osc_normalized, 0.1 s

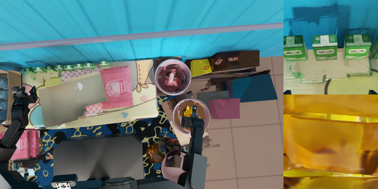R 254 -628 40, 0 2 -100, -20 -98 -2, 86. L 534 324 201, 82 0 -57, -1 -100 -1, 59. Camera 342 -328 1377, 9 0 -100, -8 -100 -1

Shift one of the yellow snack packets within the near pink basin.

[-0.013, 0.004, 0.007, 0.001, 0.004, -0.001, -0.69, 0.000, 0.000, 0.000, 0.000, 0.000, 0.000, -0.20]
